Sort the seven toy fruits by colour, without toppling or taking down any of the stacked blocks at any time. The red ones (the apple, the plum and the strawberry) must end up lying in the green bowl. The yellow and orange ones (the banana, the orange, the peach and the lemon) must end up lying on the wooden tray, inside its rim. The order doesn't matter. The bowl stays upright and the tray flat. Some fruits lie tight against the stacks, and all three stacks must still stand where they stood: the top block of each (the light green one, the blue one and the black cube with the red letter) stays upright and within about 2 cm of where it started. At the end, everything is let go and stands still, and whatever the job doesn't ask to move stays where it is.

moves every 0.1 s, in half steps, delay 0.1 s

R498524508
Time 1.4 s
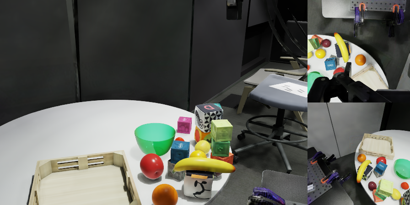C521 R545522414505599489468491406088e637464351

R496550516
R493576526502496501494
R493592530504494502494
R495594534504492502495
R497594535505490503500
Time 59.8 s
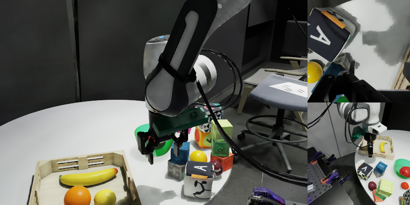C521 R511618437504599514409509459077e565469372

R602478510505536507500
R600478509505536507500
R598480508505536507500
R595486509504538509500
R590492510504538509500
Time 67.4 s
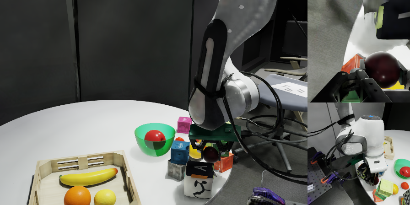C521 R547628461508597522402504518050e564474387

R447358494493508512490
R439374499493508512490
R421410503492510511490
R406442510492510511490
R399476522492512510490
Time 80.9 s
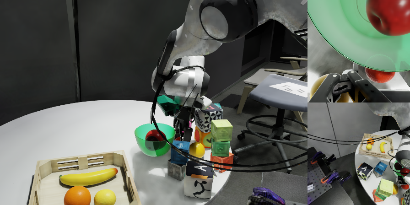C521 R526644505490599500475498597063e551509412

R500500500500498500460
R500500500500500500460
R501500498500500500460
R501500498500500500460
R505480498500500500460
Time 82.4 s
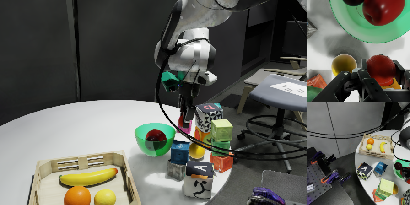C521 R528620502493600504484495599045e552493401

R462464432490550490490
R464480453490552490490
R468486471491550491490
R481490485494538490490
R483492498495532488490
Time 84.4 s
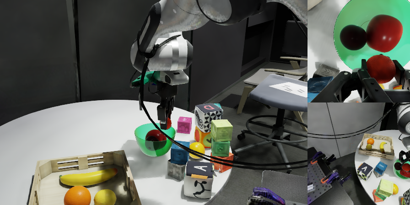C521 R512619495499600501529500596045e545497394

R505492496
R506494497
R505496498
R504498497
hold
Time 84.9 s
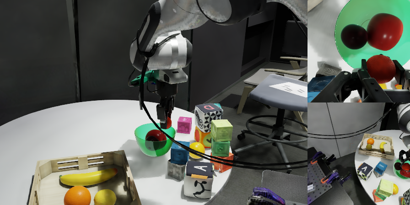C521 R512618494500600500532500595045e545497394

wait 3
R499512502
R497524505
R497532505
R497540505
R493540508
R492536511
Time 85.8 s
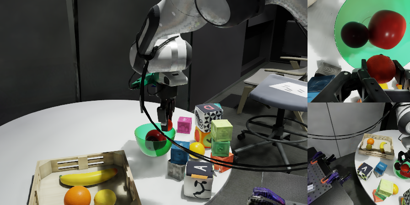C521 R513620493502600499531500595045e544498394

R488534514
R486532517502500505490
R485532519503500506490
R485526519503500506490
R485522519503500506490
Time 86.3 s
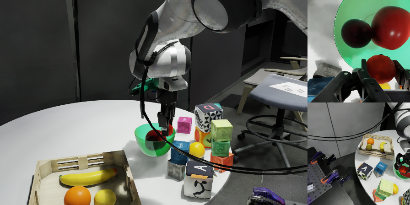C521 R514624493504600498531501595045e543500395

R485516519505500507490
R483514518504500509490
R483514518504500509514
R484514516502502508514
R488512514503500506514
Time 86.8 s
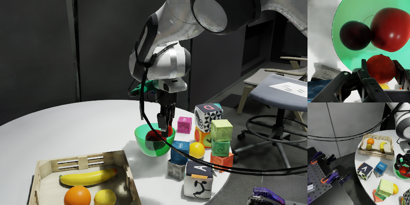C521 R513626493503600499531500595047e543501395

R493510512503498504508
R496506507
R497502501
hold
hold
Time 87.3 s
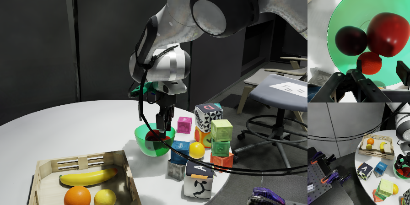C521 R512627495501600500531500595059e543502397

hold
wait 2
R501474498
R501448498
R506432497498498499500
R515420490497494496500
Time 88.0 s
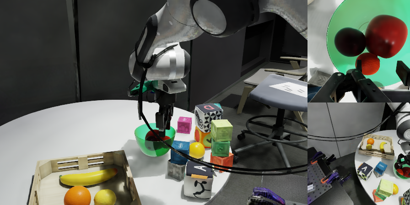C521 R511625496500600501531499595059e543501396

R538436477496482491507
R557454467497470485507
R576474457496462482512
R586486451496456477507
R590496451496454477513
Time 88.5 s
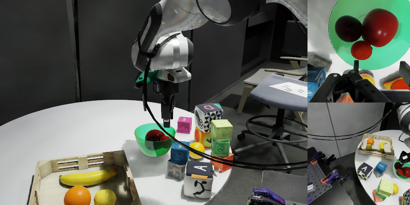C521 R516618497504600502516497599070e545496394

R589500453496452477507
R586508456497454480508
R577512460497458480500
R566510463497466485500
R551510469498474487500
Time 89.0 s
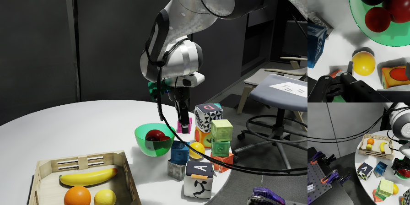C521 R529621493515599504488498599082e546494392

R539510474499482490500
R530508478499486493500
R525508479498490495500
R523508483498492495500
R524510486498492495500
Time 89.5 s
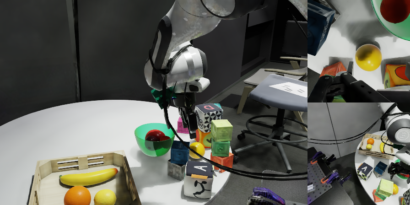C521 R534625490518598504479500598082e545494391

R525510488498492495500
R524510490498492495500
R523508492500494496500
R519504494500496496500
R517500493
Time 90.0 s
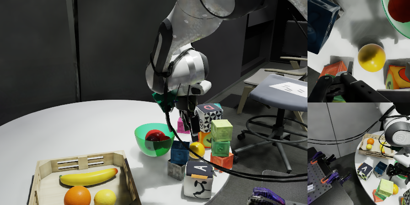C521 R535627489519598504476500597082e545494391

R516498495
R516498495
R516498495
R512498495
R507498495
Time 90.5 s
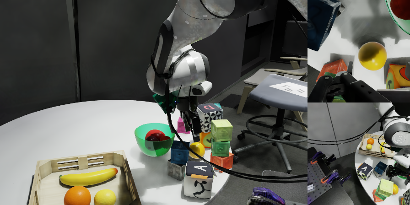C521 R537627489520598505474500597082e545494392

R503496495
R498494495
R497494496
R497494496
R497496496
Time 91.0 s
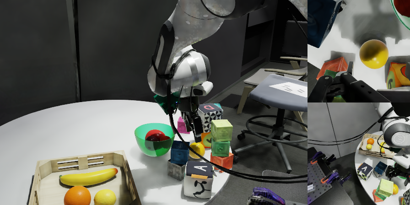C521 R538627489521598505473501596082e545494392

R499498497
hold
hold
hold
hold
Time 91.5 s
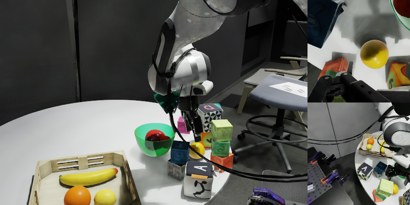C521 R537627488520598505474501597082e546493392

R505528503
R511550504
R512556507
R515562510
R514560512
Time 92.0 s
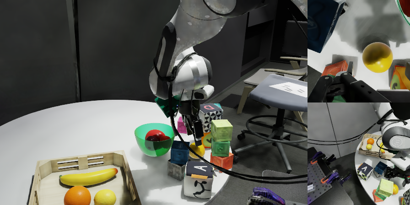C521 R538631488520598504475501597082e546494393

R509556512
R506552515
R503546515
R500540516
R499538518
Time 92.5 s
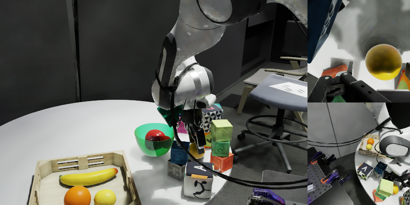C521 R541638487521598504475501597082e545498396

R497532519
R497532519
R498534520
R498530520
R497528519
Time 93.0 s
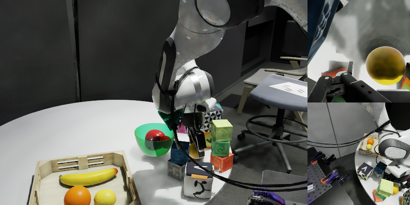C521 R541641487521598504476501597082e545499397

R497524519
R495520518
R496520516
R498520517
R499518515501498498460
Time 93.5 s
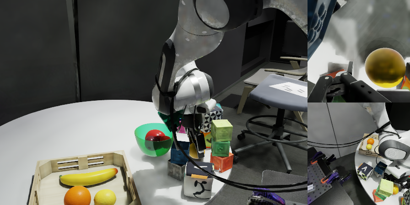C521 R541642488520598504476501597082e544501398

R502514513501498498460
R502506508501498498460
R503500504501498498460
R502494501500500500460
R502496496500500500460
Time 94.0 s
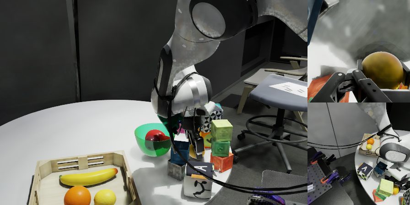C521 R541644490521598505474500597057e543504398

R500496496498500499460
R500496496498500499460
R500496496
R500496496
R500496496
R501498494
R501498494
R500498496
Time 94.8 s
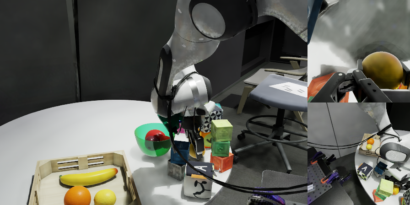C521 R541644490521598505474501597057e543504398

hold
hold
hold
R495474497
R490450497
R473410492
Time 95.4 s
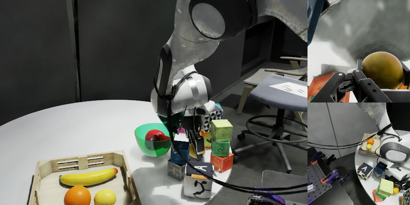C521 R541643490521598505474501597057e543503397

R459378484
R436362472500502504490
R419360460499506506490
R404378446498506508490
R395398438497508505490
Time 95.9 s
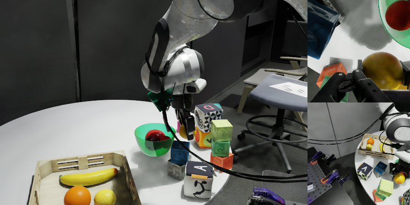C521 R530623488520598505473501596057e544494389

R401430439497508505490
R407454445500506504490
R416472454501506503490
R444484469502506501490
R442490468502506501490
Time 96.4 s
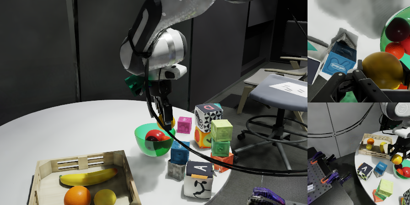C521 R511611477515599502474501597057e546488381

R435492465502506501490
R423494458501506503490
R433496464501506503490
R432500463501506503490
R429502459501508503490
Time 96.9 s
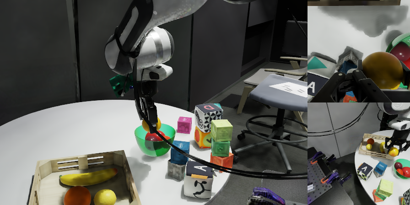C521 R499610470513599502475501597057e545488378

R420504454501508503490
R433506464501508503490
R431510464501506503490
R427516462501508503490
R418520458501508503490
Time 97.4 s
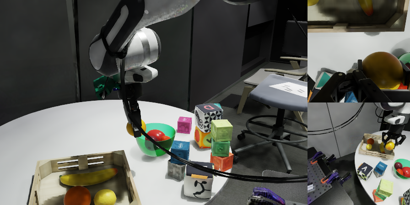C521 R488609462511599502476501597057e543488375

R430520466501508503490
R427522462501508503490
R424524461500508504490
R416526454502508505490
R429524463500508504490
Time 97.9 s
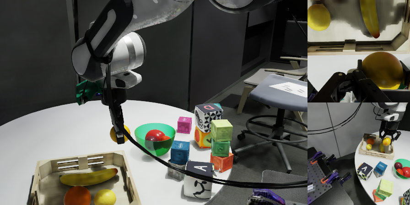C521 R476611453509600501477501597057e541491373

R427526462500508504490
R424528461500508504490
R415530456500510504490
R429528463500508504490
R426532460500508504490
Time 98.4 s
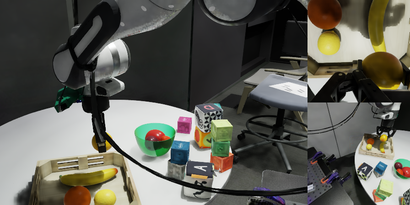C521 R463614445507600501478501597057e538495371

R425536459500508504490
R417538452500510504490
R432534463500508504490
R431540460500508504490
R430544457500508504490
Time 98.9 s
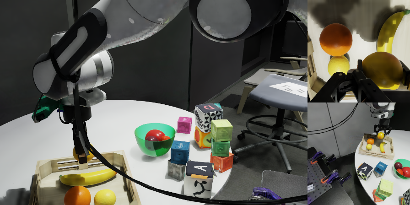C521 R452617436505600501479500598057e534501369

R422550451499510506490
R433544459500508504490
R439558462500508504490
R444566465500508504490
R445572468499508506490
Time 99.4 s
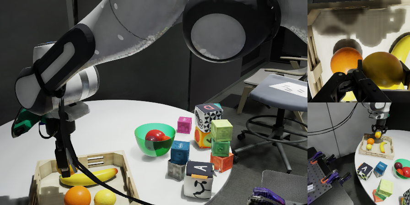C521 R442624428503600500479501598057e531507367

R453562477500508504490
R461562488502508505490
R469558499501508507490
R473556504501508507490
R475552504501508507490
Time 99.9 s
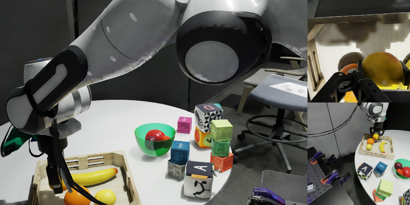C521 R438632423504600500480501598057e528514367

R477546505501508507490
R477542505501508507490
R477538504501508507490
R477532504499508506490
R477532504499508506490
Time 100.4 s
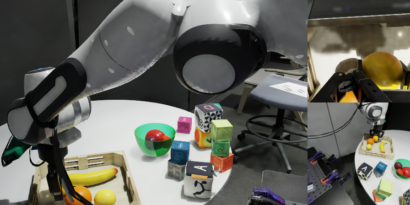C521 R438638423504600500480501598057e527518367

R477532504498508508490
R480530503498508508490
R480526503501508507490
R480522503501506507524
R480520503501506507524
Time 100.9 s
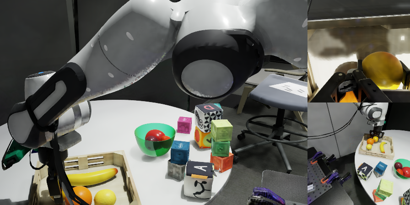C521 R438640423504600500480501598057e527520368

R480518503501506507524
R482518504501506507517
R485518503499506506508
R492514502498504504500
R495508502
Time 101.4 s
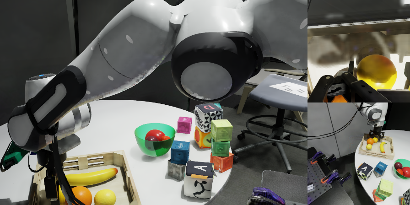C521 R436642423501600500482500598080e527521368

hold
hold
R499496497
hold
R504498497
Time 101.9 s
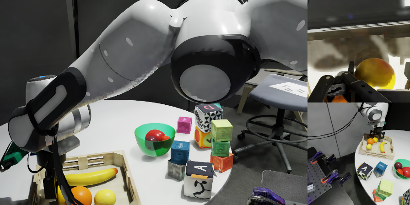C521 R435643424500600499483501598080e527522369

R505500498
R505500498
R505500498
R505500498
R505500498
R505480498
R505460498
R505424498
R505390498
R513364498
R519354494
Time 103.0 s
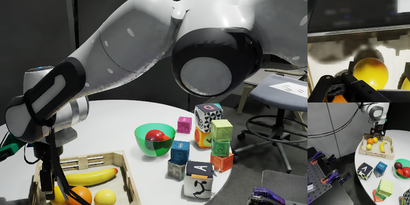C521 R432635424498600499483500599080e527518369

R527360492501500494507
R532374492502500492506
R533396493502500492507
R532414495502502492500
R531446497502502492500
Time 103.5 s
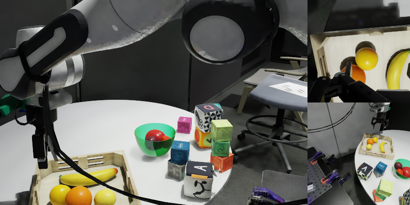C521 R431612424498600499482501598088e531507368

R531468497502502492500
R530486498504500493500
R528492499504500493500
R525492500504500493500
R522488501503500495500
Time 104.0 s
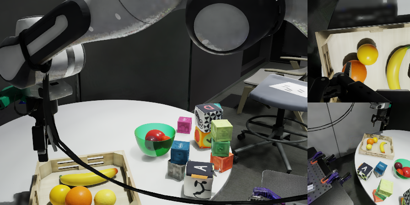C521 R433608424499600498483501599088e533504367

R519486499
R515488497
R511492497
R505498498
hold
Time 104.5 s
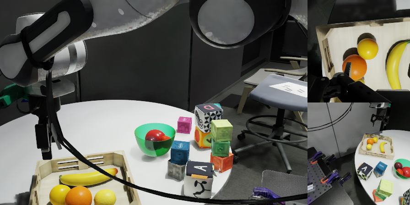C521 R435606423501600499483501599088e534501366

R497504501
R496502503
R495502502
R495502502
R495502502
R495502502
R495502502
R495502502
R495502502
R495502502
R495502502
R495502502
R495502502
R496502503
R497504501
hold
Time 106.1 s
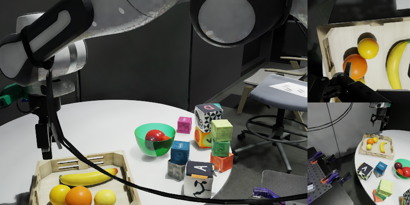C521 R435606423501600499483501599088e534501366

hold
hold
hold
hold
hold
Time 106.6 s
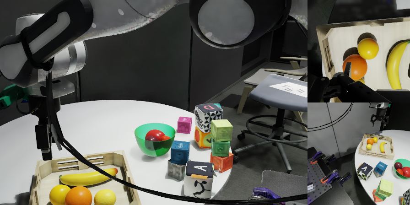C521 R435606423501600500483501599088e533502366

done
